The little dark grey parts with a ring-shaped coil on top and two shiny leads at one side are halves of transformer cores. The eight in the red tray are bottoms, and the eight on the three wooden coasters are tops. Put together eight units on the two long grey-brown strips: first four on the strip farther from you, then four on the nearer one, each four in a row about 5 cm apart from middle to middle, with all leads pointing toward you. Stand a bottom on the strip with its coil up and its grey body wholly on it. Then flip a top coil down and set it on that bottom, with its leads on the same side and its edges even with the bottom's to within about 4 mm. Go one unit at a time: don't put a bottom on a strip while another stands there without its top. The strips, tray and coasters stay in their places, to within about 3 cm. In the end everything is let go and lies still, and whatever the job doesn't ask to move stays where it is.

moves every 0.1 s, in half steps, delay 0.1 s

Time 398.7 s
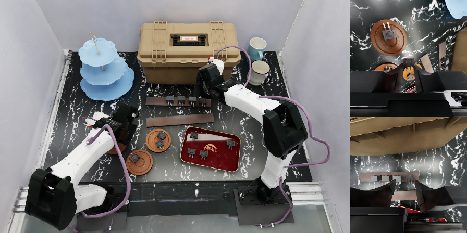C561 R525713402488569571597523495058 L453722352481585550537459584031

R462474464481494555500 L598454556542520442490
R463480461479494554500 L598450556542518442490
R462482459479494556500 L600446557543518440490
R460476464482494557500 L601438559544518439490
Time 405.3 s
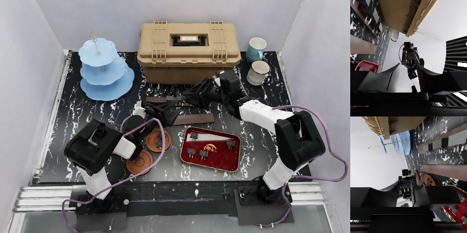C561 R508695385422540548532592476030 L501699372560501580474406520049

R532522526515496451490 L479532474490506551506
R538536526514500445490 L480554471484506558506
R545544527513500441490 L478570472480506562505
R547550526512500439490 L478574472479506565500
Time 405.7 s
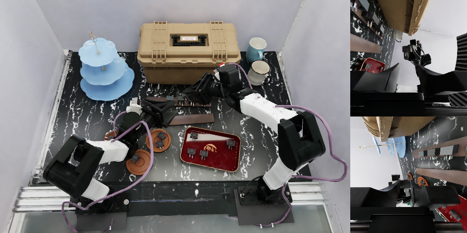C561 R510695388430550551550585484030 L498699368560514579495402521054

R545552527514500438490 L477566475480506564500
R545554525514500438490 L478554478484504562500
R544554523511500437490 L478550477484504562500
R541548522511498437490 L475550476484502562500
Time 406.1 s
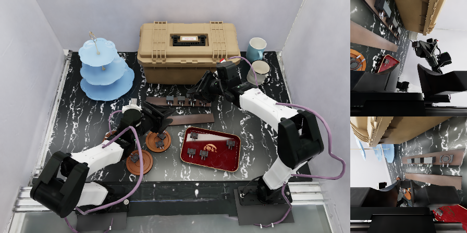C561 R515701391445562556570571489030 L495706364556535575522406527054

R543544526514500438490 L476550473485504564500
R545542525514500438490 L474548472487504564500
R546542524513500436490 L470546473487502564500
R545540527513500436490 L467542472489502563500
